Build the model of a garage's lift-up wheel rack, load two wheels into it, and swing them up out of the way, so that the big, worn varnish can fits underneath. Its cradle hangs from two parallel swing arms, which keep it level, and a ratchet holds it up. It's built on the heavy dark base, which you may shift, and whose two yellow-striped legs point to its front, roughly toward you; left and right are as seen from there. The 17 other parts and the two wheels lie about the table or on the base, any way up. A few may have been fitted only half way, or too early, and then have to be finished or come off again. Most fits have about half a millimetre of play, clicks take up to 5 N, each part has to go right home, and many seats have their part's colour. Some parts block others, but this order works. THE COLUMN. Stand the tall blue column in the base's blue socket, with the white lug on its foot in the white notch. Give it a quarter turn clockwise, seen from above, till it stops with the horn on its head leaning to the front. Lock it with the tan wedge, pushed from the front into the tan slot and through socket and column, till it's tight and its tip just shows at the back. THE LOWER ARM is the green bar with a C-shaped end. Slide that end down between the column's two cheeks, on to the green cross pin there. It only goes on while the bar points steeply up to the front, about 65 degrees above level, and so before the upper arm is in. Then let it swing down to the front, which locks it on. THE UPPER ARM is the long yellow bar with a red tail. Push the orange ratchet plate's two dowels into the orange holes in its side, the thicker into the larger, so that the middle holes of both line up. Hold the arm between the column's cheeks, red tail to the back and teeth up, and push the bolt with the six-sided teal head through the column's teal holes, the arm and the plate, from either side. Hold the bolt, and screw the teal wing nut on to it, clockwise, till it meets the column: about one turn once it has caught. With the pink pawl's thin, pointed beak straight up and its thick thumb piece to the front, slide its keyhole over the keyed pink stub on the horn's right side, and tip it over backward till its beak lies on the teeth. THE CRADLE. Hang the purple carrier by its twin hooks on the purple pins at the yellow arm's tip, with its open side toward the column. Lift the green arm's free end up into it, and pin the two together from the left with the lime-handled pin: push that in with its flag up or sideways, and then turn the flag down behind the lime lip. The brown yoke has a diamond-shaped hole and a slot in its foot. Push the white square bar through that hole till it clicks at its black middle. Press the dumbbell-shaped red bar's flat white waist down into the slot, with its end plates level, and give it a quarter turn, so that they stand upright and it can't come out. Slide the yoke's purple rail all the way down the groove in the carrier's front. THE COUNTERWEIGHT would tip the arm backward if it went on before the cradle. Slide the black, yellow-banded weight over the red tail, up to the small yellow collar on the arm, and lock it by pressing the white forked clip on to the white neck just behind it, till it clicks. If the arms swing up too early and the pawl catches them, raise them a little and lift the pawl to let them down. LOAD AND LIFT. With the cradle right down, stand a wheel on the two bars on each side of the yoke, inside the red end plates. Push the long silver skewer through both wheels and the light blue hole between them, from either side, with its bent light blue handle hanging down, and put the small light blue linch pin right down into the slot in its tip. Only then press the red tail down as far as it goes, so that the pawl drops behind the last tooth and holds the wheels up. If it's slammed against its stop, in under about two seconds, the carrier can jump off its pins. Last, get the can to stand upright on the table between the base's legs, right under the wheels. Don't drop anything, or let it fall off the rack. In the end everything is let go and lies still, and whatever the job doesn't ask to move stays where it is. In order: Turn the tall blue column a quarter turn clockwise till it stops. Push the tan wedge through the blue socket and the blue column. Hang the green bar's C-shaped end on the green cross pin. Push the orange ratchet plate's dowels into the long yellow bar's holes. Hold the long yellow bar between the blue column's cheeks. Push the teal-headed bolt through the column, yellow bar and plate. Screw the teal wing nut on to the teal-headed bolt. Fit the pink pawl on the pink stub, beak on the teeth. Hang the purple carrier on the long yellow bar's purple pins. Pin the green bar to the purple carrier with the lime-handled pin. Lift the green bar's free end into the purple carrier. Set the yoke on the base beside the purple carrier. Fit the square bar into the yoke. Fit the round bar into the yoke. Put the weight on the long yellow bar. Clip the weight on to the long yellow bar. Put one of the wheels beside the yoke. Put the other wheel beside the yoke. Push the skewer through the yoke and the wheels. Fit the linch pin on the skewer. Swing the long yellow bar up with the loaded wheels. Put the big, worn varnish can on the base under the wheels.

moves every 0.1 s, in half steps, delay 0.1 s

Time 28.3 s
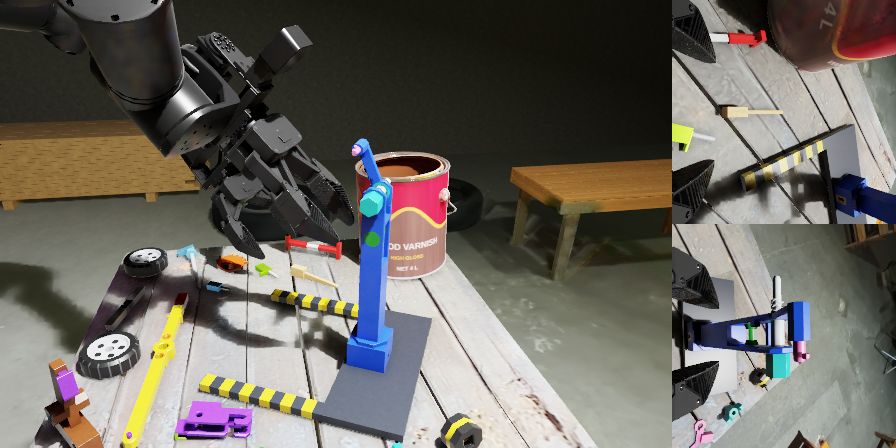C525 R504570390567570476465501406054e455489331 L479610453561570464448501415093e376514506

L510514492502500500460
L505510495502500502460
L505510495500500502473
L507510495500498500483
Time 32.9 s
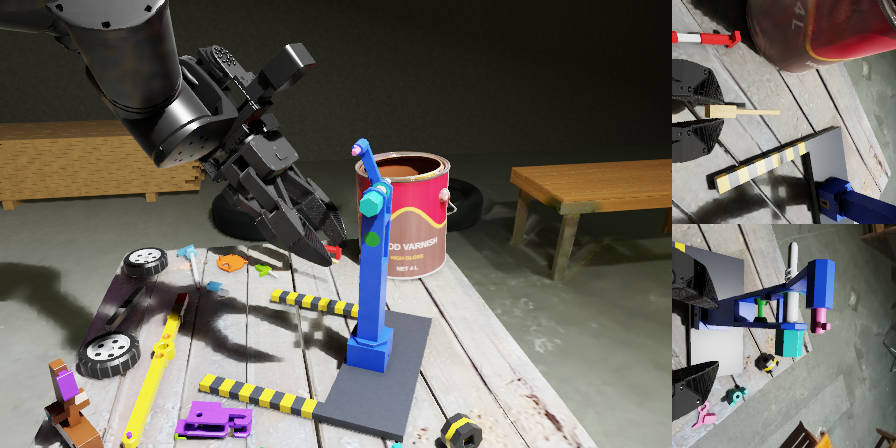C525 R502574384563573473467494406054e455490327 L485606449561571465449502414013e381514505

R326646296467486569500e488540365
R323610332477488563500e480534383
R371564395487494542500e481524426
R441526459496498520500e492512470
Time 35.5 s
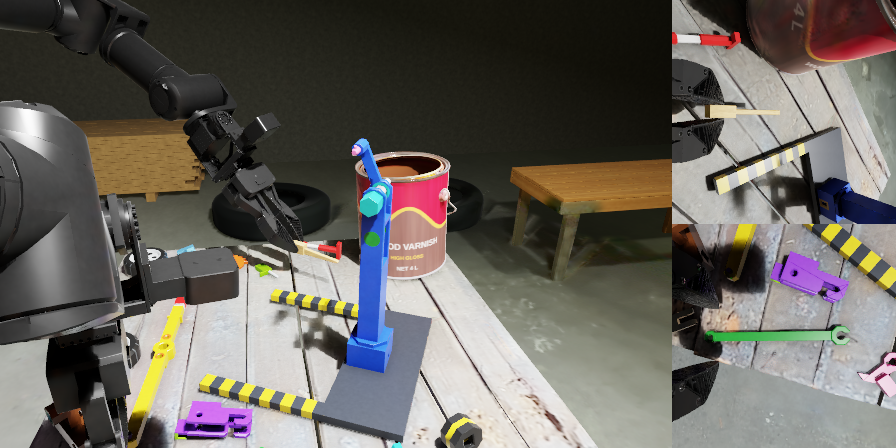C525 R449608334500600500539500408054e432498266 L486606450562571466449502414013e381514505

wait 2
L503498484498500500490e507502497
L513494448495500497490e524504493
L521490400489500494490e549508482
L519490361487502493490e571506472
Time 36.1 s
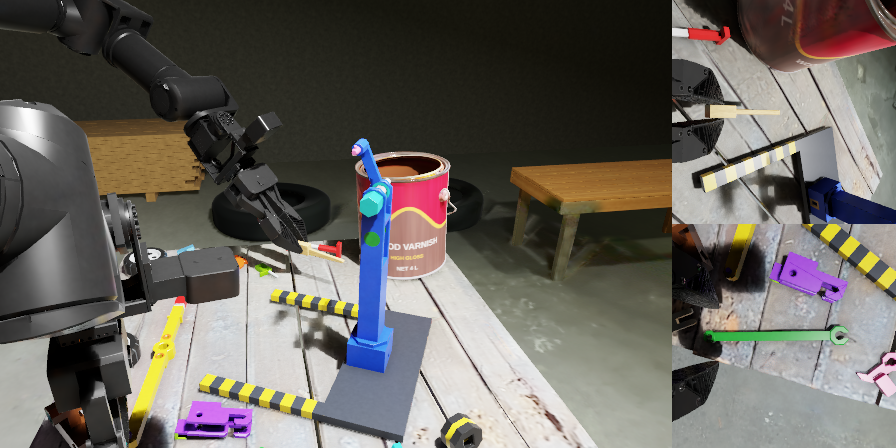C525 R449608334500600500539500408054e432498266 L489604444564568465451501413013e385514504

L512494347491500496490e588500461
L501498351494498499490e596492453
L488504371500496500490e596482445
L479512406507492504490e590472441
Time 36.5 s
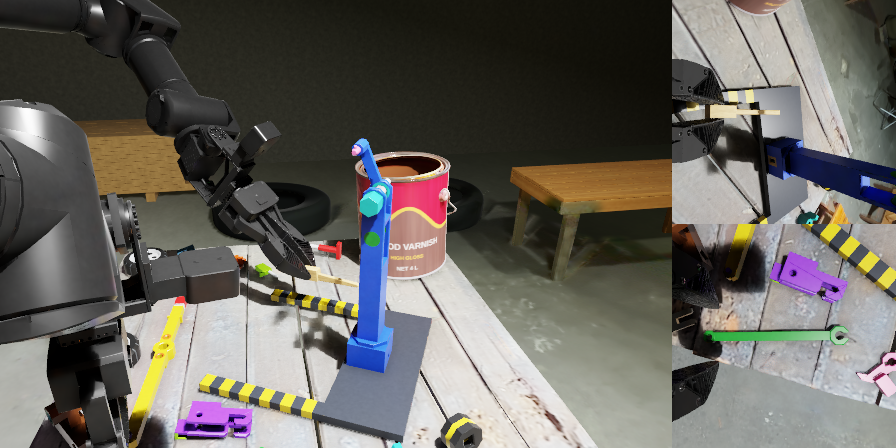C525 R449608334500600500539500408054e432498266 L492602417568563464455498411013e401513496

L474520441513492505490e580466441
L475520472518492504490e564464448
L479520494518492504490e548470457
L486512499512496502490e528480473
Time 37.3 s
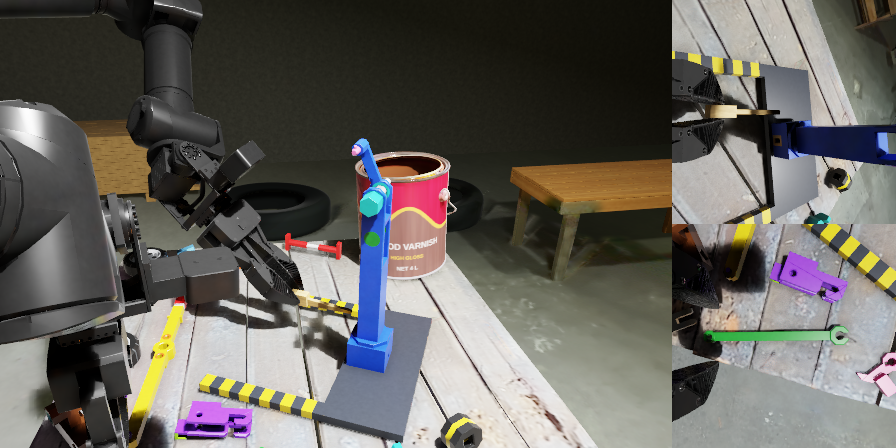C525 R449608334500600500539500408054e432498266 L488605407569569478463508407013e418506483

L496504501
L496502499
hold
L490514479495496503490e504520493
L472536439485490511490e506558479
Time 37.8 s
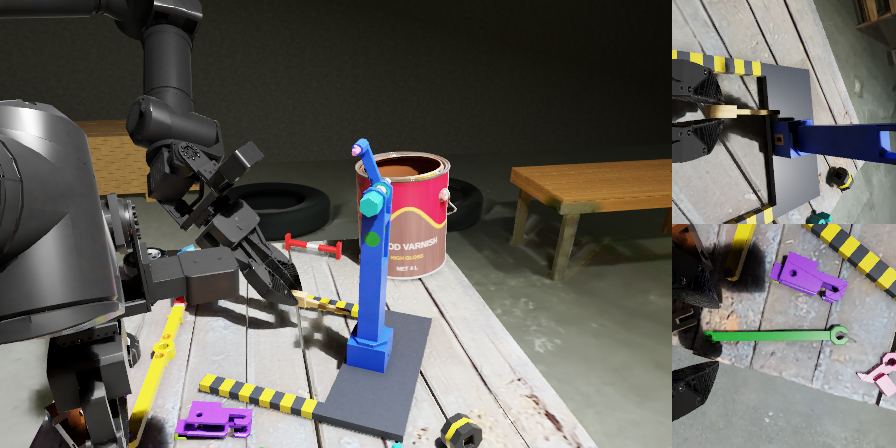C525 R449608334500600500539500408054e432498266 L488605407569569478464508407013e419507483

L463544423483488515490e505570475
L475524452490494508490e503542484
L495506485
hold
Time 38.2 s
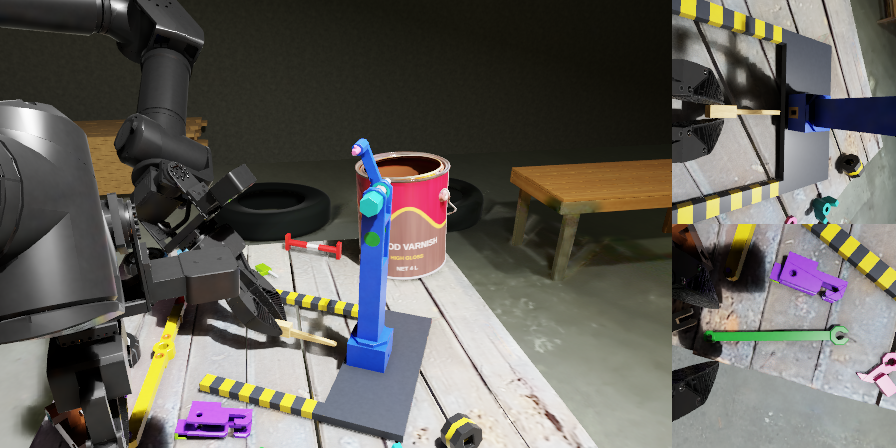C525 R449608334500600500539500408054e432498266 L482611397566572477468498405013e419515479

hold
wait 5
L509500498e503500496
L522500492e508500489
L527500489e511498488
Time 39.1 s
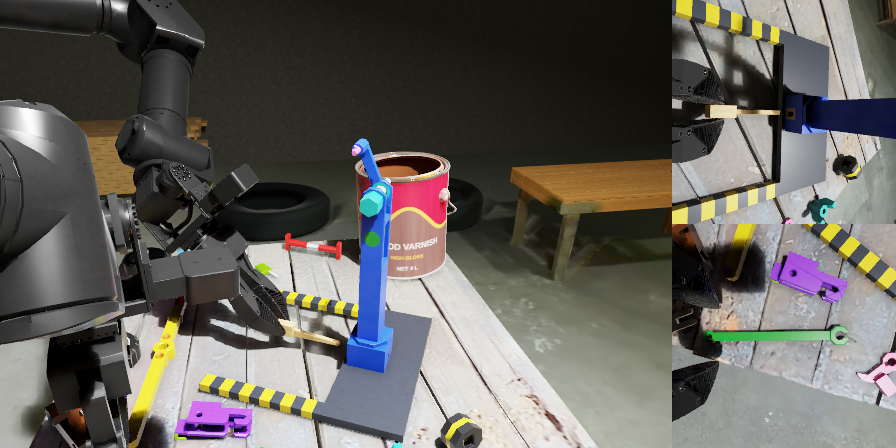C525 R449608334500600500539500408054e432498266 L484611397566571477469498405013e420515479

L514500493e506498493
hold
hold
hold
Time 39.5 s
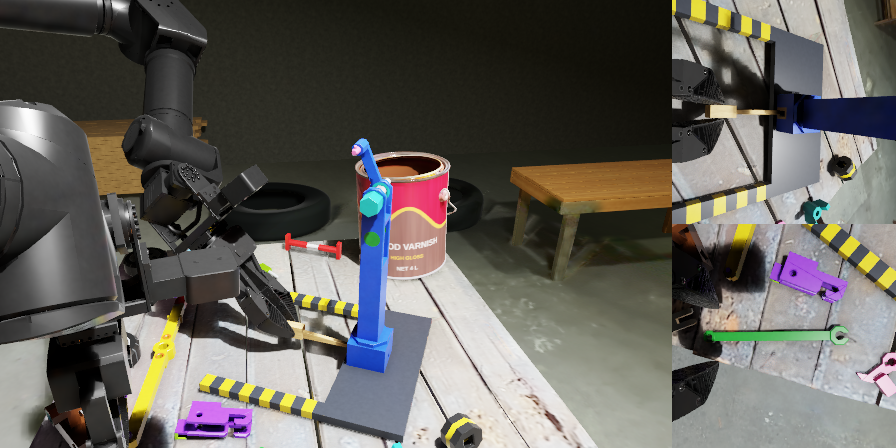C525 R449608334500600500539500408054e432498266 L487611396566571477469498405013e421515477

hold
L502500498498500502490
L507500497
L508500500
L507498497
L507500497
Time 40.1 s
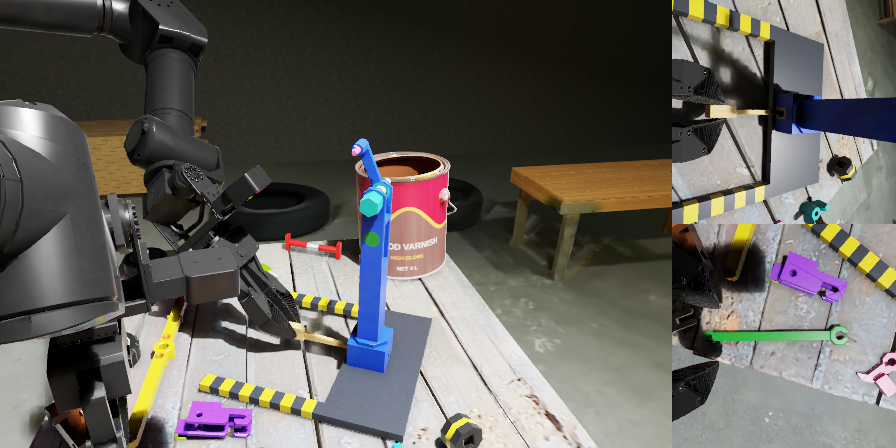C525 R449608334500600500539500408054e432498266 L488611395566571476469497405013e421515477

L509500496
L511500496
L509498498
L507498497
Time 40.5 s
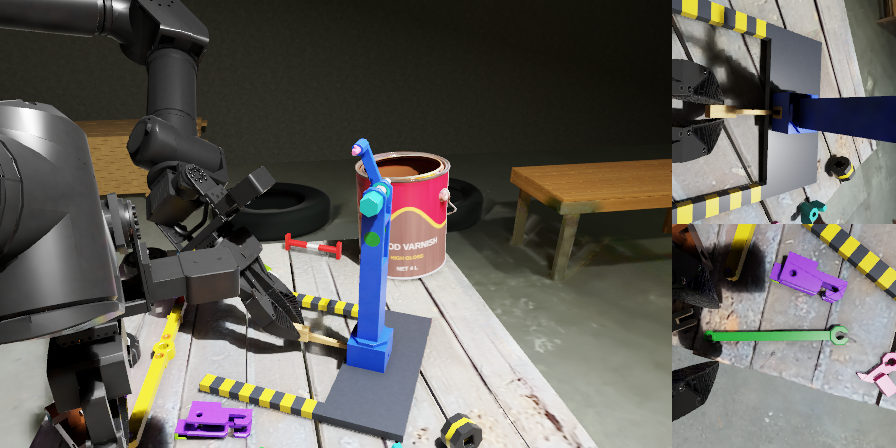C525 R449608334500600500539500408054e432498266 L489611395566571476469497405013e422515476

L507500497
L511498498
L511498498
L507498497
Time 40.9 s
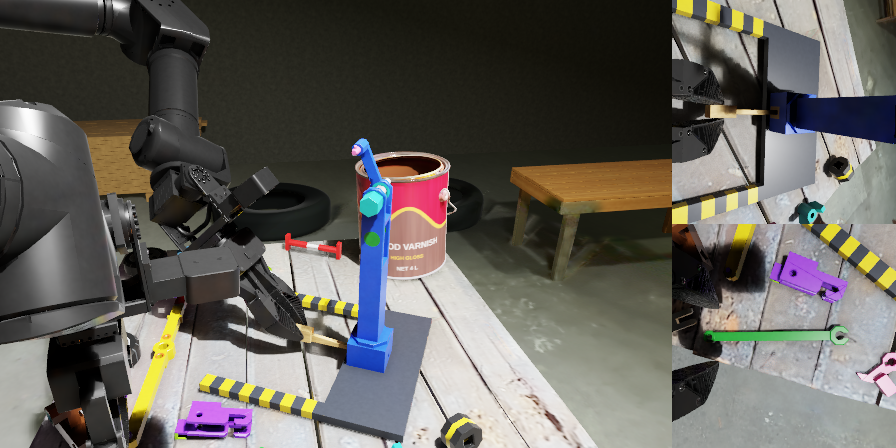C525 R449608334500600500539500408054e432498266 L490612394566572476469497405013e422515476

L509498498
L509498498
L511498496
L511498496
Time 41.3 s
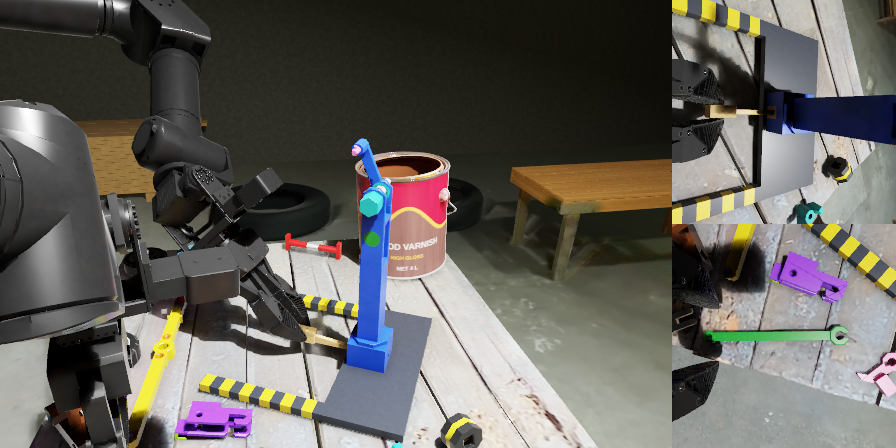C525 R449608334500600500539500408054e432498266 L491612394566572476469497405013e423515475

L509498498
L507498497
L509498498
L511498496
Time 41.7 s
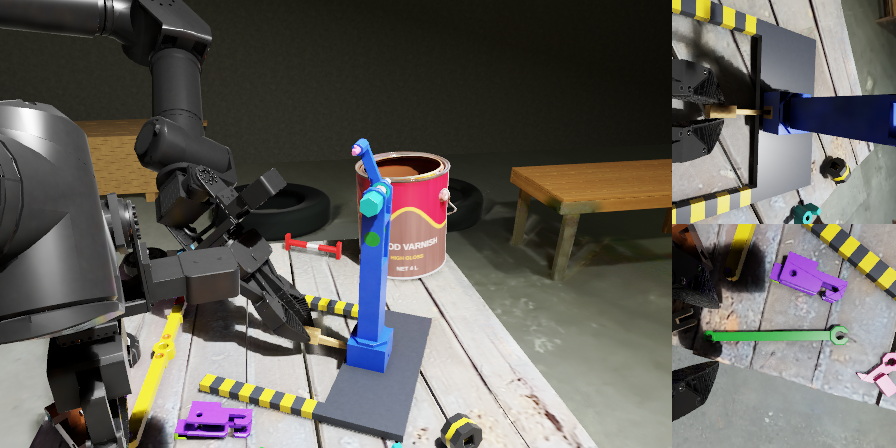C525 R449608334500600500539500408054e432498266 L493612393566572476469497405013e423515474

L511498496
L507498497
L507498497
L509498498
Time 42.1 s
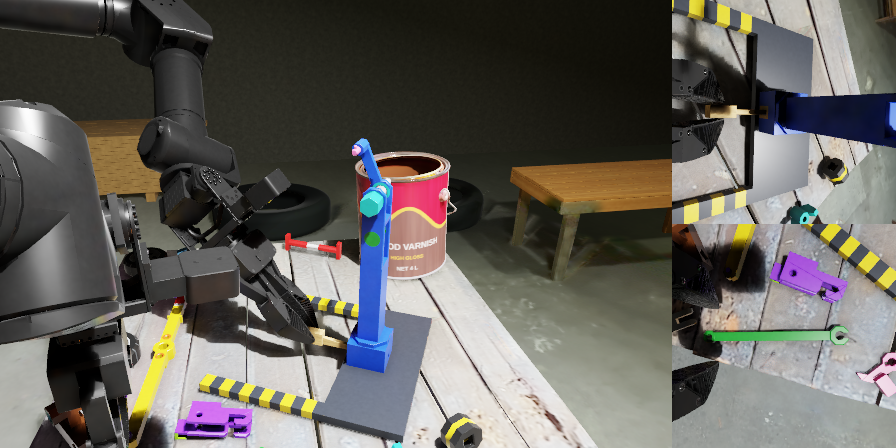C525 R449608334500600500539500408054e432498266 L494612393566572476469497405013e424515473

L511498498
L511498498
L509498498
L509498498
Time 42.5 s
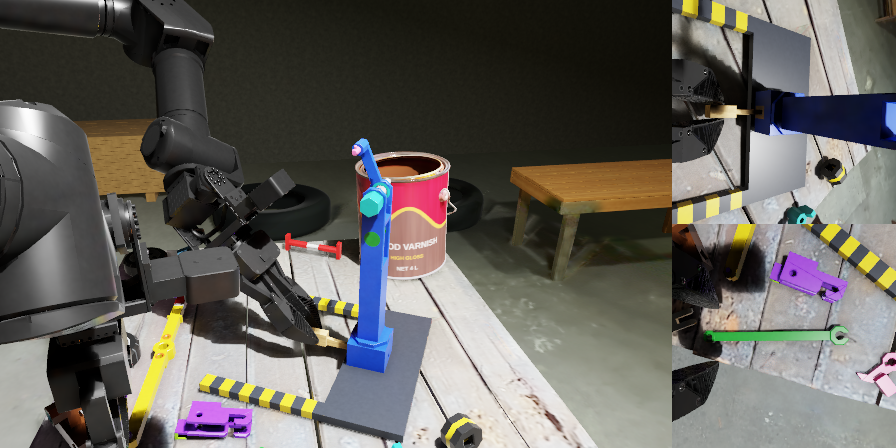C525 R449608334500600500539500408054e432498266 L496612392566572476469497405013e424515472

L509500498
L511500498
L511500498
L507498497
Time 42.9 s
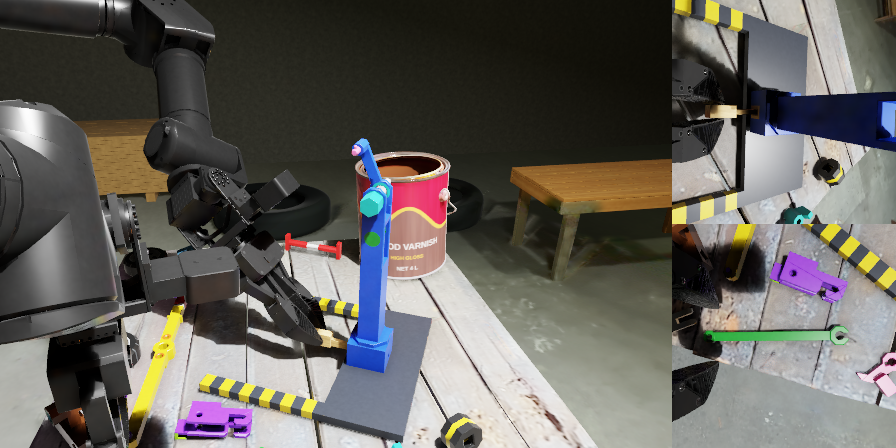C525 R449608334500600500539500408054e432498266 L497612392566571476469497405013e425515471

L506498499
L509500498
L511500498
L511500498
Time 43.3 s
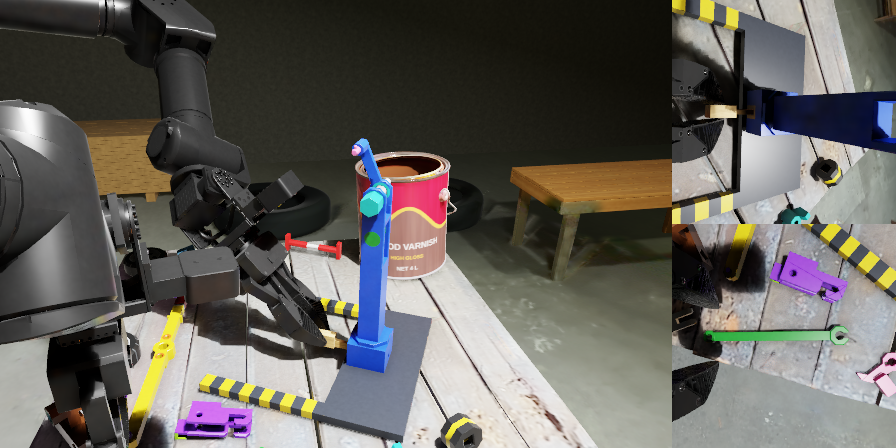C525 R449608334500600500539500408054e432498266 L498612392566571476469497405013e425515471

L506500499
L506500499
L509500498
L509500498
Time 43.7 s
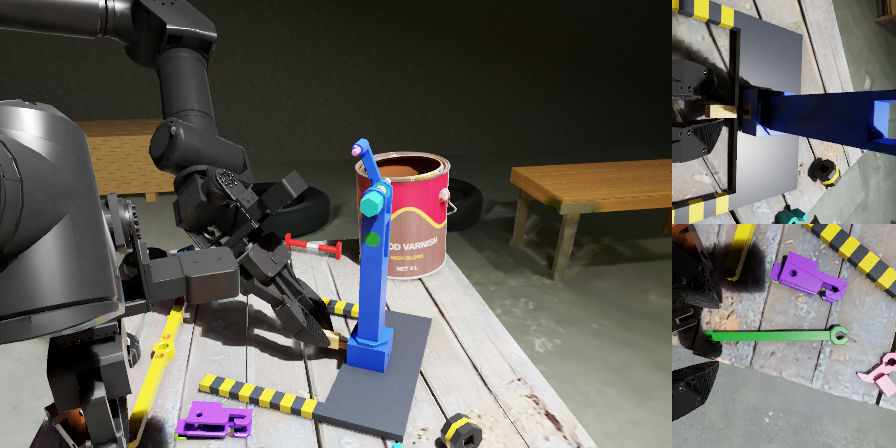C525 R449608334500600500539500408054e432498266 L500612391566571476469497405013e426515470

L509500498
L506500499
hold
hold
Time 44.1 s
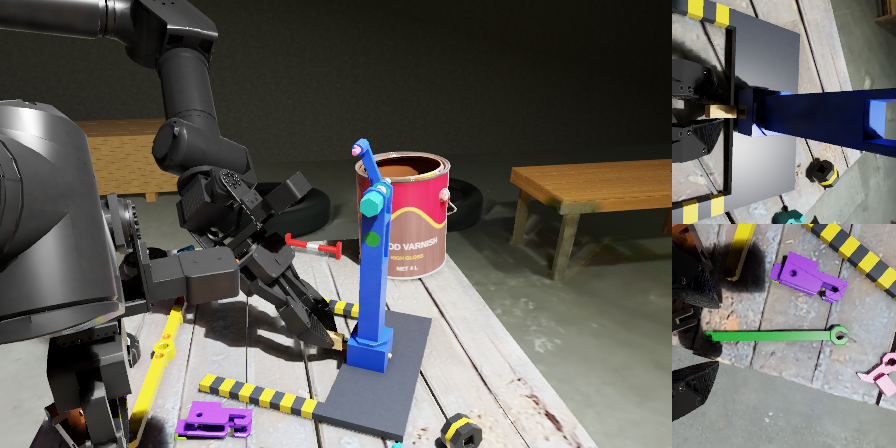C525 R449608334500600500539500408054e432498266 L501612391566571476469497405013e426515469

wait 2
L504500499
L504500499
L504498499
L506498499
L506498499
L506498499
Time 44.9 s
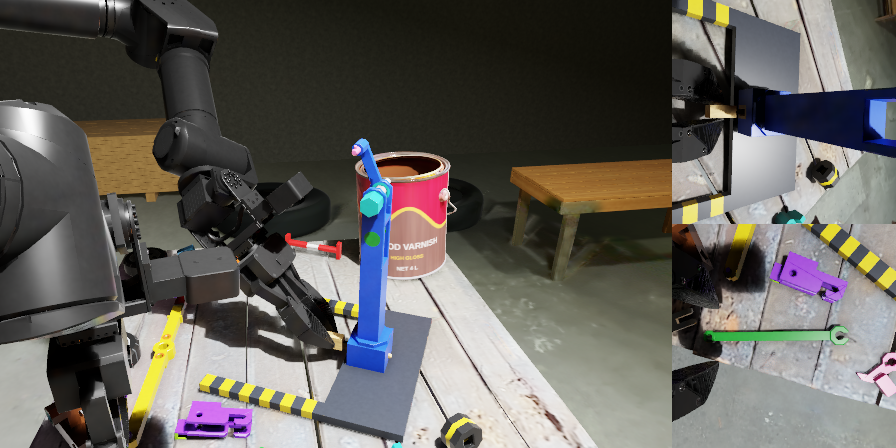C525 R449608334500600500539500408054e432498266 L501612391566572476469497405013e426515469

L506498499
L506498499
L506498499
L506498499
L506498499
L506498499
L506498499500500500519
L506498499500500500519
L504498499498500498516
L502498498498500498507
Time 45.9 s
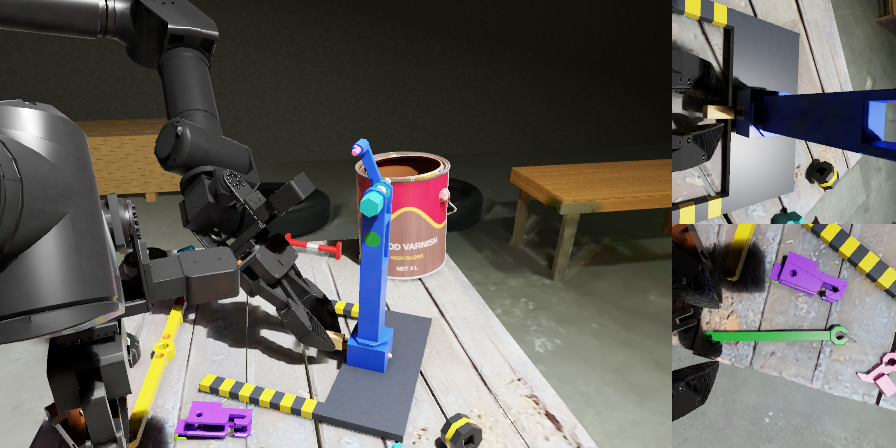C525 R449608334500600500539500408054e432498266 L502612390566572476469497405026e427515468

L500500500
hold
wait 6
L489488506e496490511
L462458516e484474537
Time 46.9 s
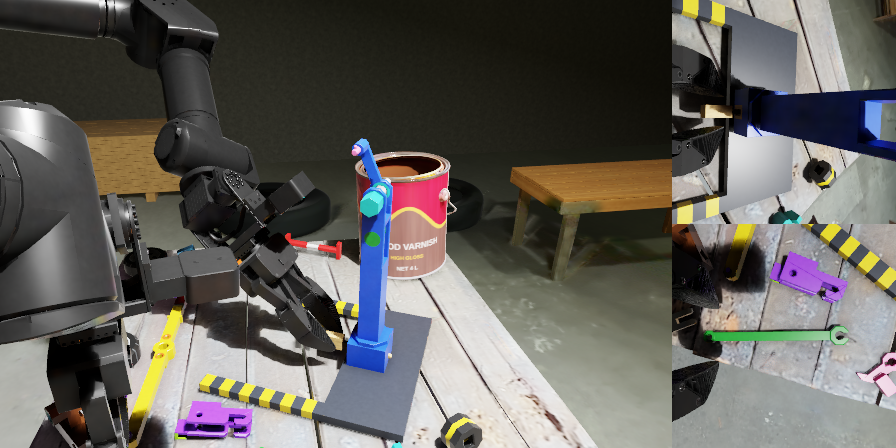C525 R449608334500600500539500408054e432498266 L502611390566571476469497405030e426515470

L442432524e474460558
L449436518e475464550
L476466505e487482522
L496490501
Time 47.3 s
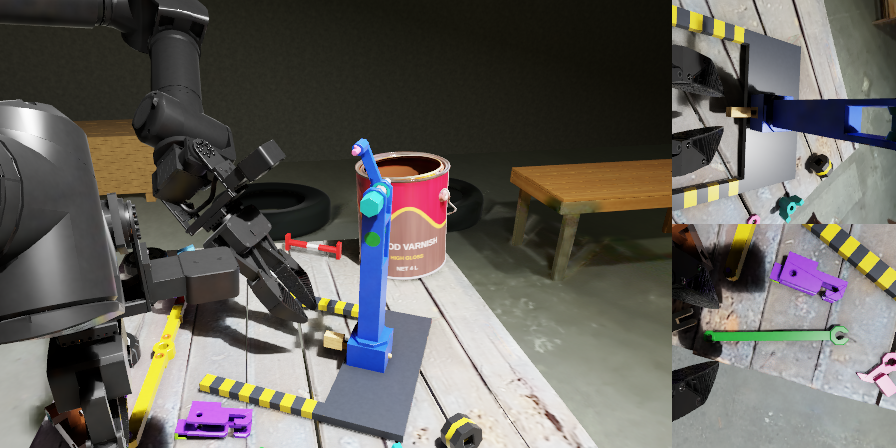C525 R449608334500600500539500408054e432498266 L492602394566571476469497405030e422510477

L504496501
L502496500
L502496500
L502496500
L504496501
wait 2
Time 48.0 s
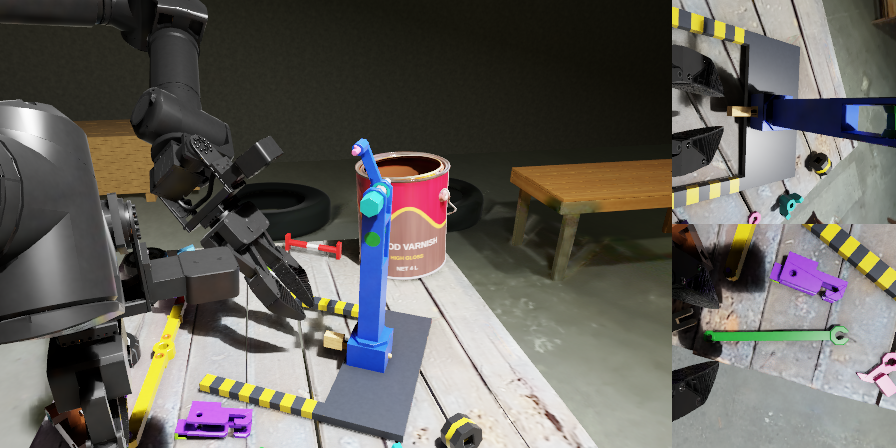C525 R449608334500600500539500408054e432498266 L492601394566571476469497405030e422509478

hold
hold
R500508498500500500475
R500516498500500500475
R498518498500500500480
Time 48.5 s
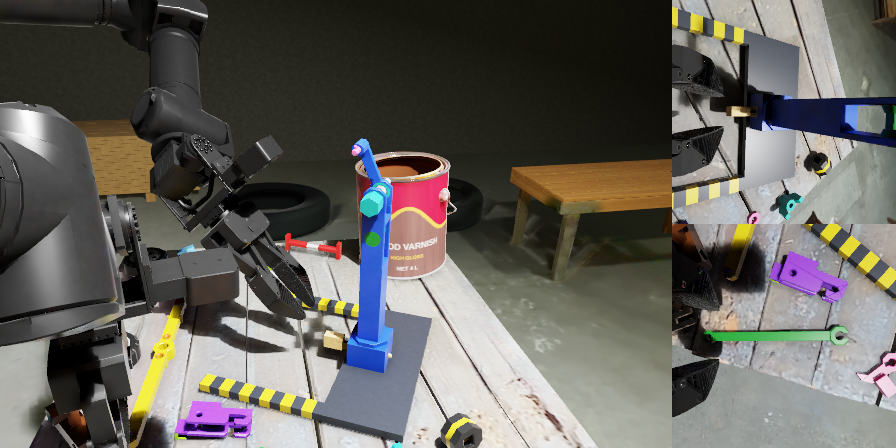C525 R449609334500600500539500408043e432498266 L492601394566571476469497405030e422509478

R498512500500500500492
R500512500
R502514500
R500514498
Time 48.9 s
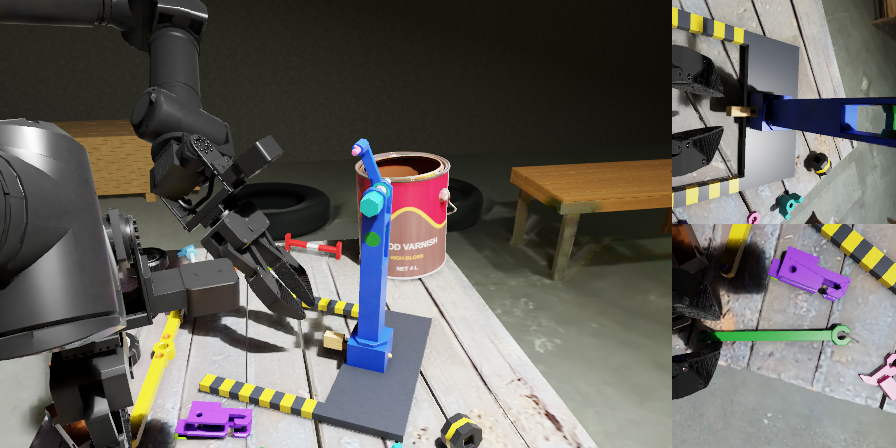C525 R449611334501600500539500408029e432499266 L492601394566571476469497405030e422509478

R498512498
R500510498500498498500
R500510500
R498510500
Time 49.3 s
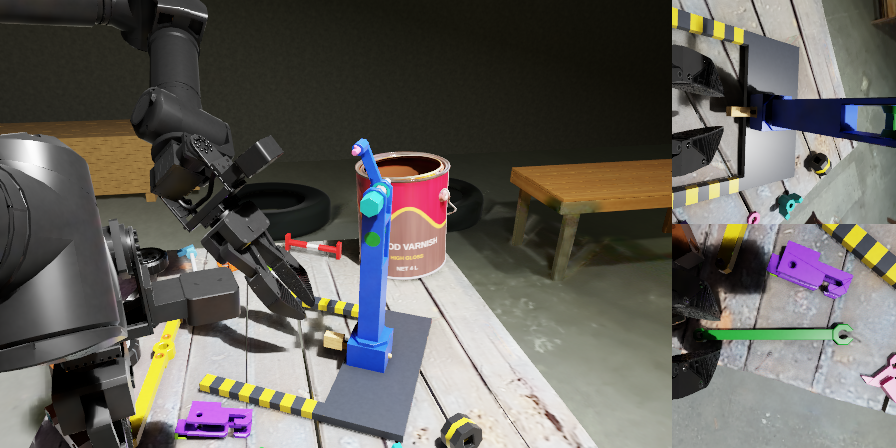C525 R449614334501600500540500408029e433500267 L492601394566571476469497405030e422509478

R498510500
R500508500
R500506500
R500506500
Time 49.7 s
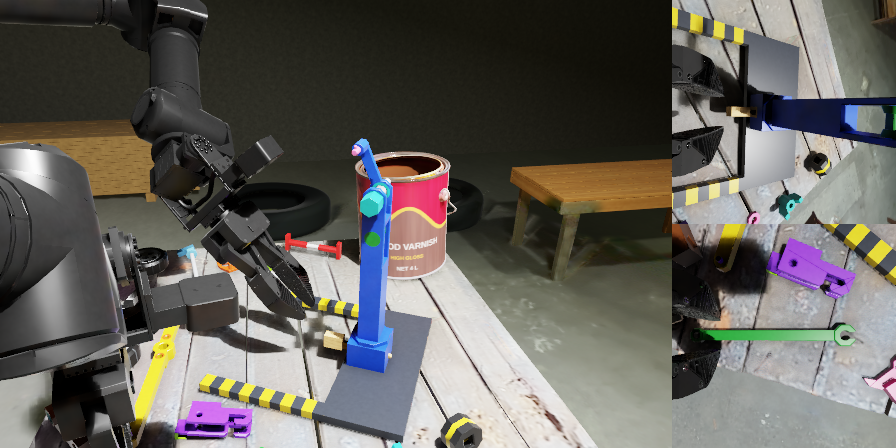C525 R449615334501600500540500408029e433501267 L492601394566571476469497405030e422509478

R500508500
R500506500
R500506500
R500506500
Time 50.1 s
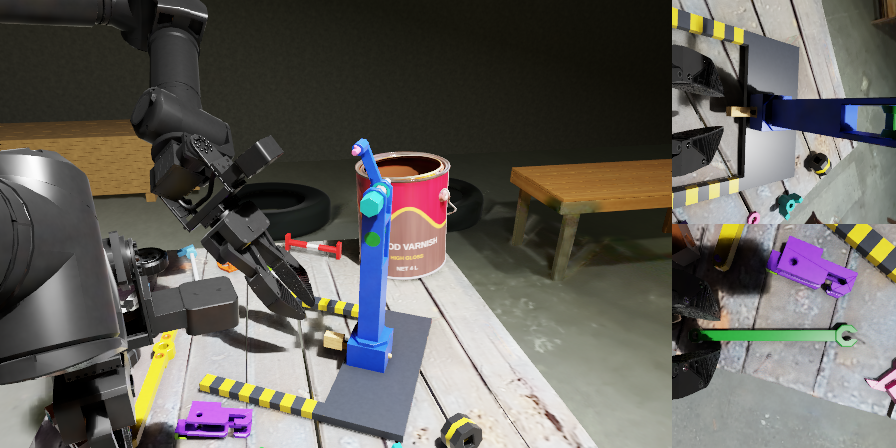C525 R449616334501600500540500408029e433501267 L492601394566571476469497405030e422509478

R500506500
R500506500
R502506500
R500506498
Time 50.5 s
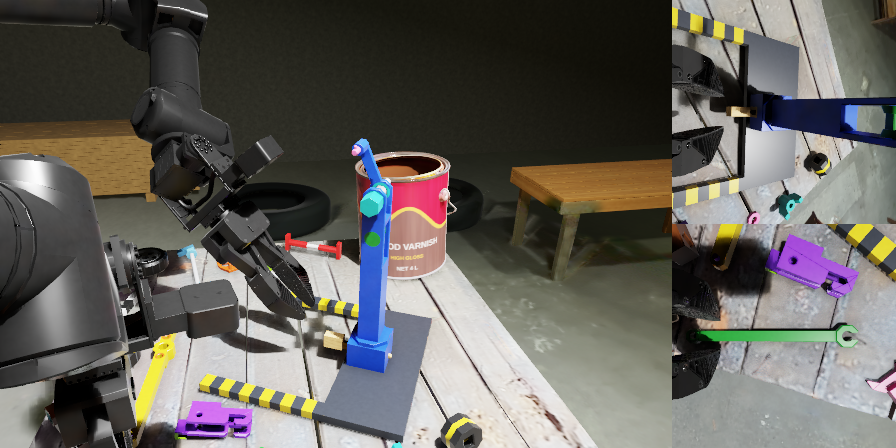C525 R449617334501600500540500408029e434502268 L492601394566571476469497405030e422509478

R500506498
R500506500
R502504500
hold
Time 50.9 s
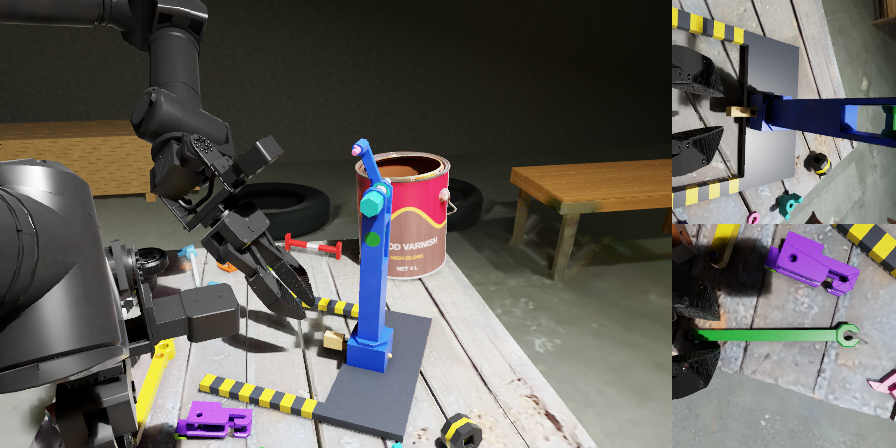C525 R449618334501600500540500408029e434502268 L492601394566571476469497405030e422509478

hold
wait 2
R500502500500502500471
R500502500500502500471
R498500498500500500479
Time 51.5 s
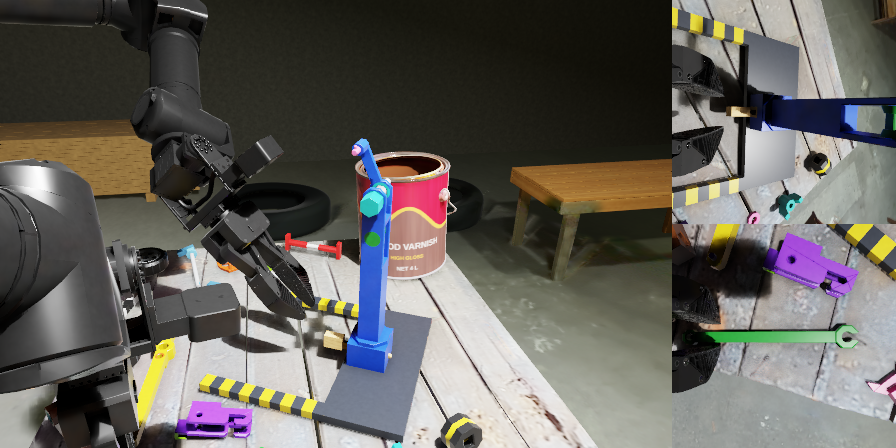C525 R449618334501600501540500408021e434502268 L492601394566571476469497405030e422509478

R498500498500500500491
R498500498500500500491
R498500498500500500491
R500488498
R500476498
R502442502
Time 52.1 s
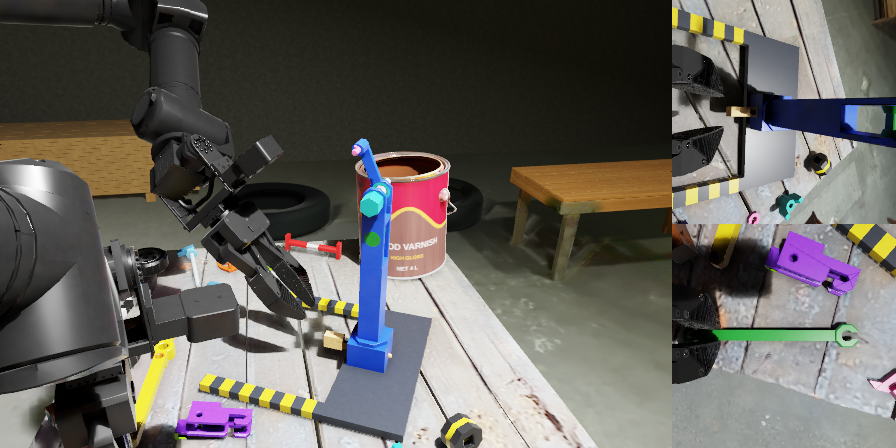C525 R449617333501600500540500408010e433502267 L492601394566571476469497405030e422509478

R503414505
R509438506
R509476506
R500496502
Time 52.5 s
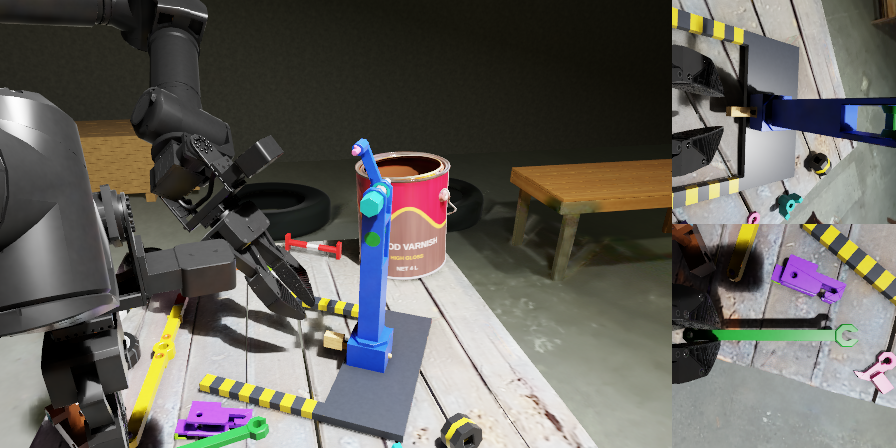C525 R449606334501600501540500408010e430498265 L492601394566571476469497405030e422509478

R500496502
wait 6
L498500500500504500500e500498502
L493500496504514499500e497490505
L484502499509528498500e494482511
L471508504512542501500e490472518
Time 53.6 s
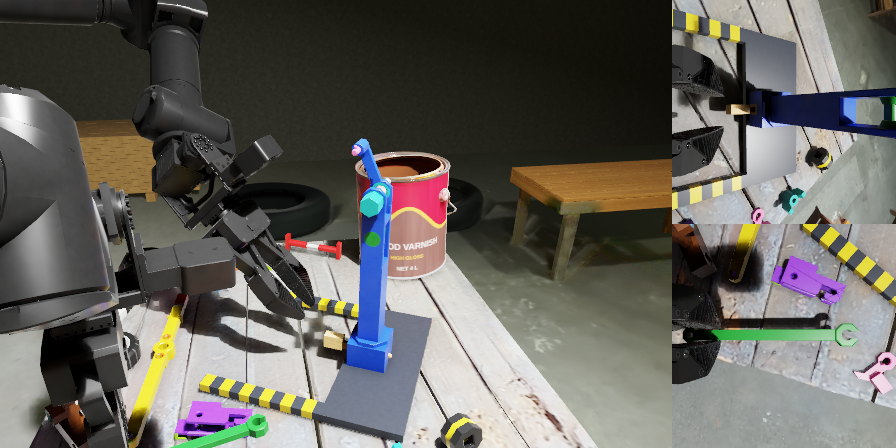C525 R449606334501600501540500408011e430497264 L491601393565571472462499408030e422508479

L459518522518548504500e487464524
L446526544525552509500e482458525
L432534571530554514500e480456528
L427536603535550520500e475454530
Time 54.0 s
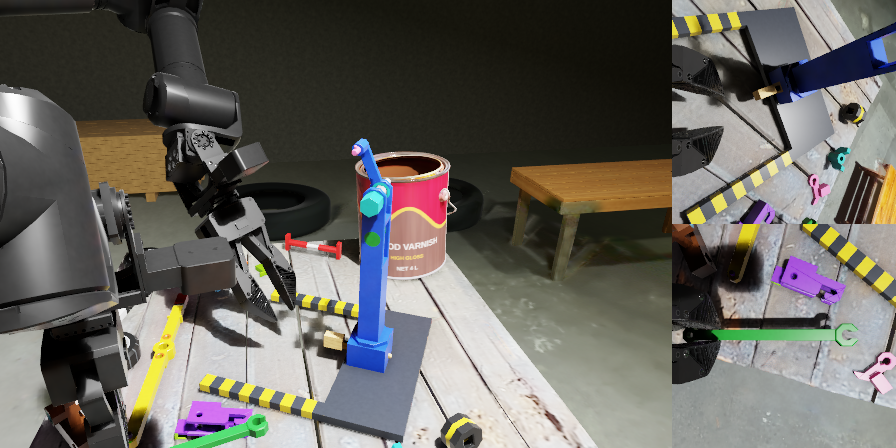C525 R449606334501600501540500408011e430497264 L482605398549578462431508428030e419501483

L424538635540542525500e471454529
L424530656541534529500e470456526
L426518668540524531500e468460526
L432504668539516529500e468464524
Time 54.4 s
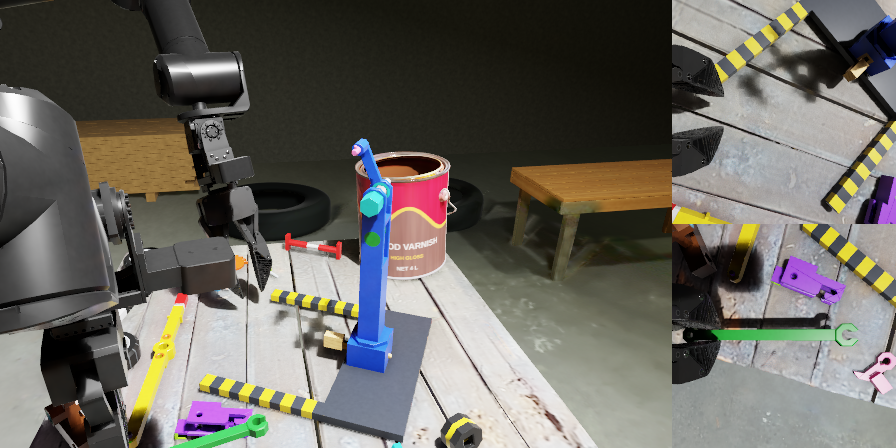C525 R449606334501600501540500408011e430497264 L468611421526592472413510452030e414493488

L439492655535508528500e471470520
L448484630528502524500e476476517
L461482598521500517500e481482512
L475488560512500509500e488490508
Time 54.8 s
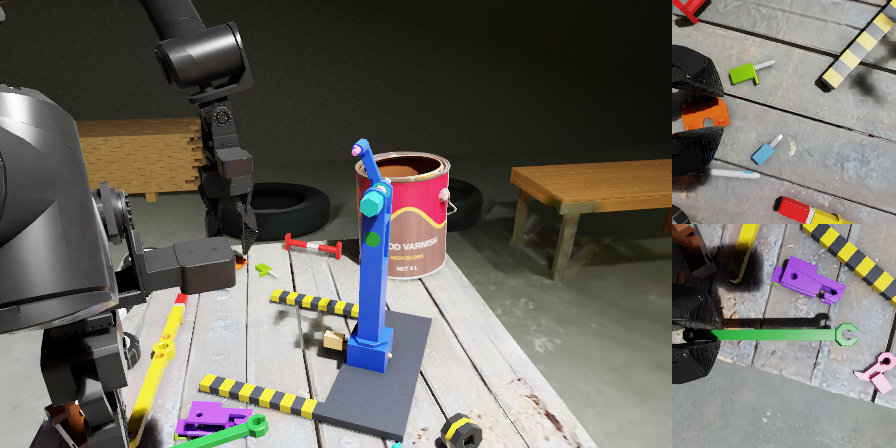C525 R449606334501600501540500408011e430497264 L455610454504600496408502460030e409487492

L487496522505500505500e495496503
L493502505
L496502499
L496502499
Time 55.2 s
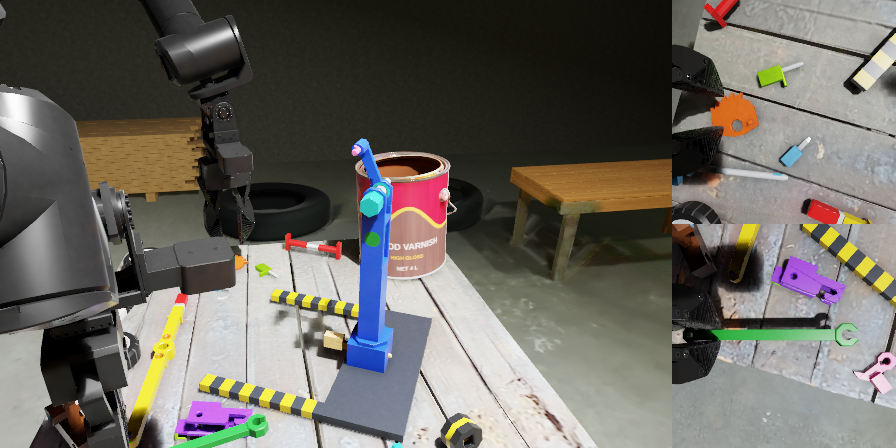C525 R449606334501600501540500408011e430497264 L453609460501600500408501460030e407486493

L496502499
L496502499
L496502499
hold
hold
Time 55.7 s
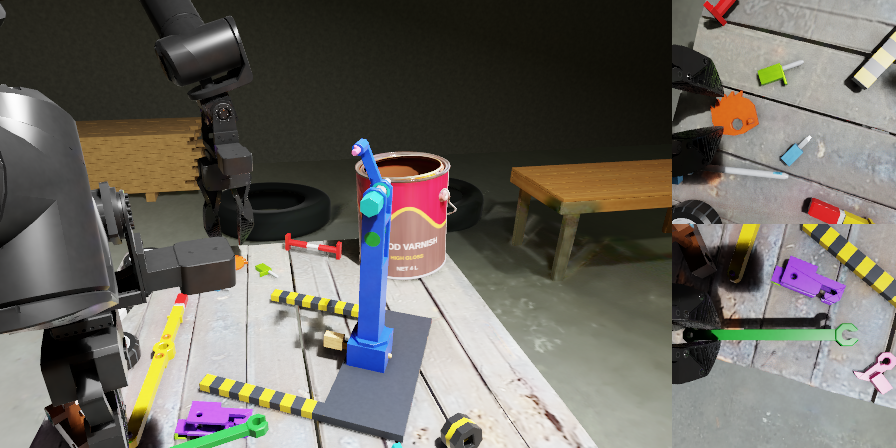C525 R449606334501600501540500408011e430497264 L452609459501600500408501460030e407486493

hold
R503498496500502500490e498498498
R511494486500512498490e486496489
R520486472501524494490e467494473
R528478457504538493490e447494460
R531472449506548493490e430496453
